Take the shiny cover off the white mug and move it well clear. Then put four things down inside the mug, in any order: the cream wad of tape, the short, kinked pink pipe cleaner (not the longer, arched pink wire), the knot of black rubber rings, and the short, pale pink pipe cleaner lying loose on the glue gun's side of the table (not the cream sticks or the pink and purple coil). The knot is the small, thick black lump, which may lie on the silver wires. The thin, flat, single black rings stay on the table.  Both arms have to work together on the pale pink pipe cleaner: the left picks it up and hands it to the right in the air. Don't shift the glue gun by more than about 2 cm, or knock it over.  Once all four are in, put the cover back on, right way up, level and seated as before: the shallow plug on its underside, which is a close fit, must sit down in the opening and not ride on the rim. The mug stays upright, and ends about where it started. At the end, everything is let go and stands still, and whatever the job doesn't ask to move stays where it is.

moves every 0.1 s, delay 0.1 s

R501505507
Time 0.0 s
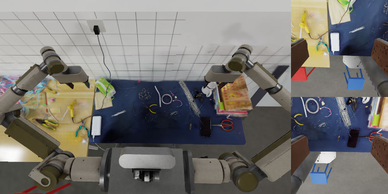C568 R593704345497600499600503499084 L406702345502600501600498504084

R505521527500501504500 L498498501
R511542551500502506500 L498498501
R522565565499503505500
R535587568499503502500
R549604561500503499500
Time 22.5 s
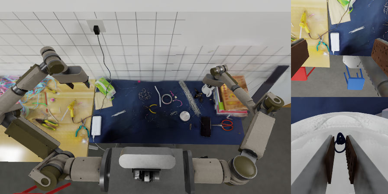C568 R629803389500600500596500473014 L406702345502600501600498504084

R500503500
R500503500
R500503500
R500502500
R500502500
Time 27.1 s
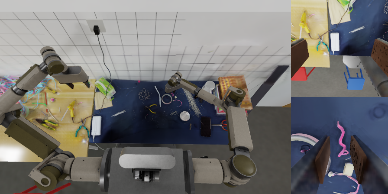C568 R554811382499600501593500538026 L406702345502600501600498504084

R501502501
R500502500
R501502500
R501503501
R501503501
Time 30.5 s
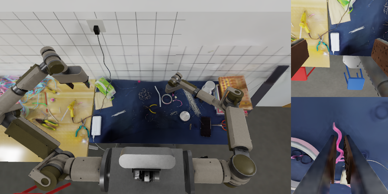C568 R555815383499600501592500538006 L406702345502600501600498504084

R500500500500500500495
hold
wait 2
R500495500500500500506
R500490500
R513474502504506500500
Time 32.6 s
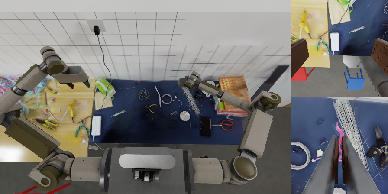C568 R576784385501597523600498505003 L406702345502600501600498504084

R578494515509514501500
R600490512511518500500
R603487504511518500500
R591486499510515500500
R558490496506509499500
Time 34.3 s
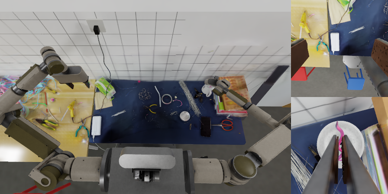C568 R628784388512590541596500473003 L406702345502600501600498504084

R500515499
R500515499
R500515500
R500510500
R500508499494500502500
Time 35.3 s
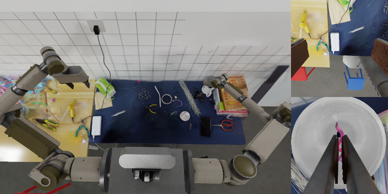C568 R629797387505598518596500473003 L406702345502600501600498504084

R498504503492500502500
R497503502493501502500
R498506500491500503500
R498505502492500502500
R498504502496500501500
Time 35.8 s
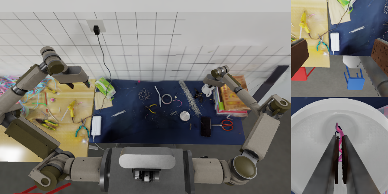C568 R629799388501600502596500473003 L406702345502600501600498504084

R499505502
R500505500
R500505500
R500504501
R500504500
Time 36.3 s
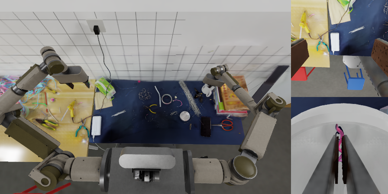C568 R629801388500600500596500473003 L406702345502600501600498504084

R500503500
R500503500
R500503500
R500503500
R500502500
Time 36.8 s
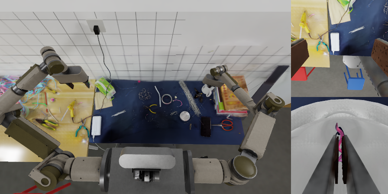C568 R628803388500600500596500473003 L406702345502600501600498504084

R500502501
R500502501
R500502500
R500503500
R500503500
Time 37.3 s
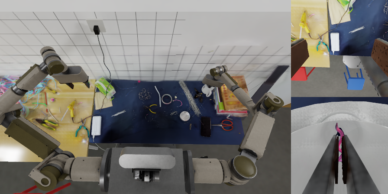C568 R628804388500600500596500473003 L406702345502600501600498504084

R500502500
R501502500
R500502500
hold
hold
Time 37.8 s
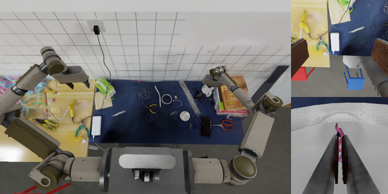C568 R628805388500600500596500473003 L406702345502600501600498504084

hold
hold
R500500500500500500522
R500500501500500500522
R500500500500500500507
hold
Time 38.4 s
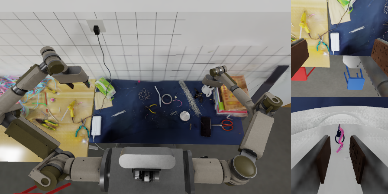C568 R629805388500600500596500473025 L406702345502600501600498504084

hold
hold
R500479502
R500458503
R501449504
R501449503
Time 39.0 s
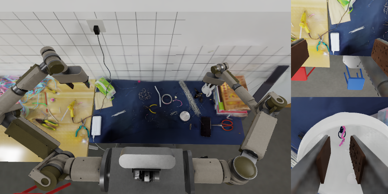C568 R628792389500600500597500474025 L406702345502600501600498504084

R486459498501492500500
R472471493501484500500
R467475490500482500500
R467475490500482500500
R481485495501490500500
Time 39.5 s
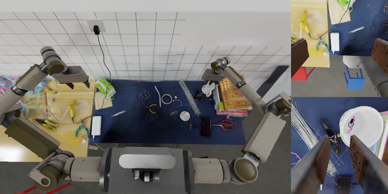C568 R616775385500600500600500498025 L406702345502600501600498504084

R495495499
hold
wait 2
R487512499499497499500
R451539495499490498500
R408567484499482498500
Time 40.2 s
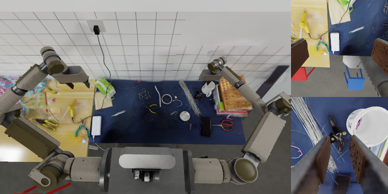C568 R606781385502600501600498506025 L406702345502600501600498504084

R382579469499478500500
R383570460499479502500
R418545466499486503500
R465518483499494502500
R494504496
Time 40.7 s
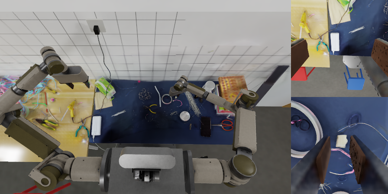C568 R560808371499600500594501535025 L406702345502600501600498504084

hold
hold
hold
R502502501500500500511
R504504501500500500511
R504504501
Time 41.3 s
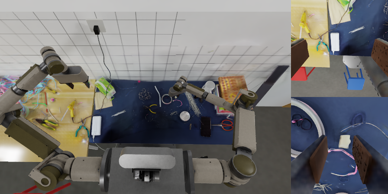C568 R560809372499600500594501535034 L406702345502600501600498504084

R503504501
R503504501
R503503500
R501503500
R500504500
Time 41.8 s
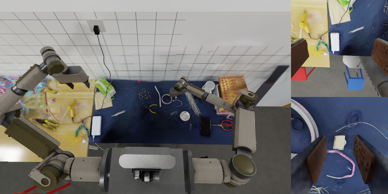C568 R562811372499600500594501534035 L406702345502600501600498504084

R500503500
R500503499
R500503500
R500503500
R500502500
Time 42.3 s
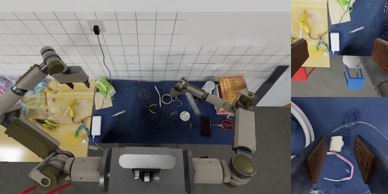C568 R563812372500600500594500534035 L406702345502600501600498504084

R500502500
R500502500
R500503499
R500503499
R500503500
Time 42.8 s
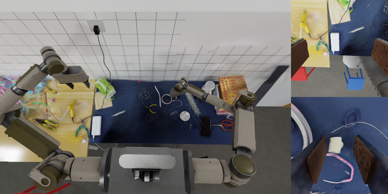C568 R563814372500600500594500534035 L406702345502600501600498504084

R500502500
R500502500
hold
hold
hold
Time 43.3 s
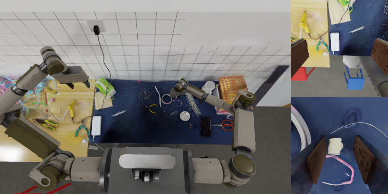C568 R563814372500600500594500534035 L406702345502600501600498504084

hold
R499500500500500500495
R500500500500500500495
R500500500500500500492
R500500500500500500492
R500500500500500500492
R500500500500500500492
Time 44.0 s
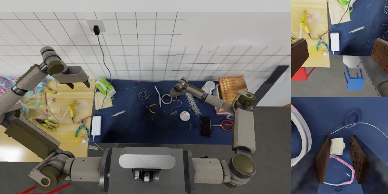C568 R563814372500600500594500534022 L406702345502600501600498504084

R500500500500500500492
R500500500500500500492
R500500500500500500492
R500500500500500500495
R500500500500500500495
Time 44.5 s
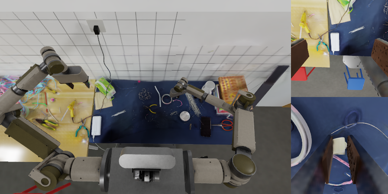C568 R563814372500600500594500534017 L406702345502600501600498504084

R500495500500500500506
R500490500
R513474504501506500500
R526460507501512500500
R532454510500513500500
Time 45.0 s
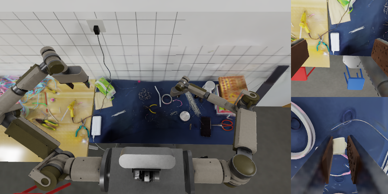C568 R567805373499600500597501526017 L406702345502600501600498504084

R531453510500514500500
R530454511501514500500
R531455510501513500500
R518474506501507500500
R505492503
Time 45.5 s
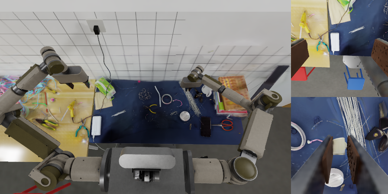C568 R584783377500600501600500504017 L406702345502600501600498504084

hold
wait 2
R527500511499506499500
R589498531499518499500
R637494537500527500500
R618492523501523500500
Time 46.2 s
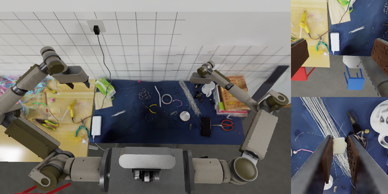C568 R614783387500600500598500483017 L406702345502600501600498504084

R553495507501510500500
R510499501
hold
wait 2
R500506500
R500512500
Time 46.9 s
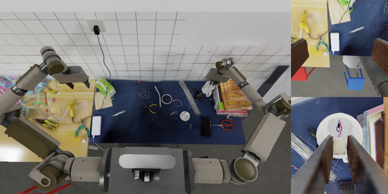C568 R629782388500600501596500473017 L406702345502600501600498504084

R500514500
R500514500
R500515500
R500515500
R500515500
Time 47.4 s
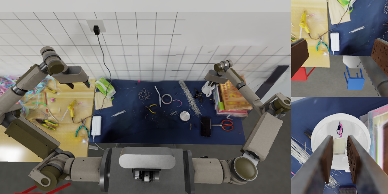C568 R629789388500600501596500473017 L406702345502600501600498504084

R500514499
R500508499
R500508500
R500510500
R500510500
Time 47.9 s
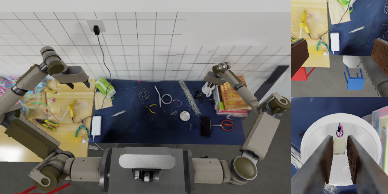C568 R629795389500600501596500473017 L406702345502600501600498504084

R500509500
R500509500
R500508500
R500507500
R500506500
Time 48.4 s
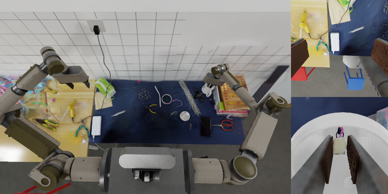C568 R629799389500600501596500473017 L406702345502600501600498504084

R500505499
R500505499
R500505500
R500504500
R500503500
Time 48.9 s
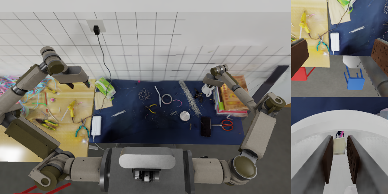C568 R628802389500600501596500473017 L406702345502600501600498504084

R500503500
R500503500
R501503500
R500503500
R500503500
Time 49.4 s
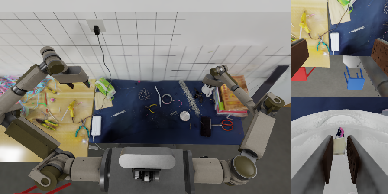C568 R629803389500600501596500473017 L406702345502600501600498504084

R500502500
R500502500
R500503500
R500503500
R500502500
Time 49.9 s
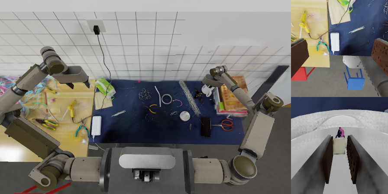C568 R628804389500600501596500473017 L406702345502600501600498504084

R500502500
R500503500
R500502499
hold
hold
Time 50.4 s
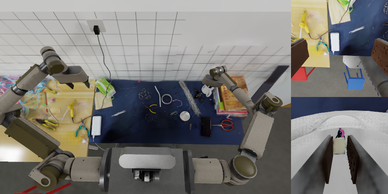C568 R628805389500600501596500473017 L406702345502600501600498504084

hold
hold
R500500500500501500514
R500500500500501500509
hold
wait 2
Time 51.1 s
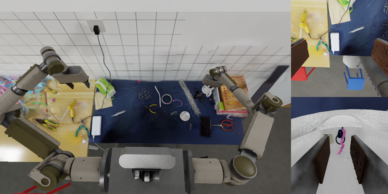C568 R628805389500600501596500473027 L406702345502600501600498504084

hold
hold
R500476502
R500451504
R501441505
R501442503
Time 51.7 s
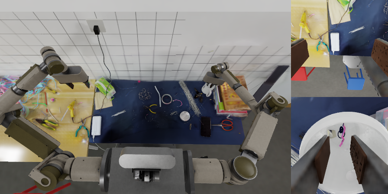C568 R628790389500600500596500473026 L406702345502600501600498504084

R501466502
R500490502
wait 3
L500502501
L500505504500502499500
L500509507500505498500
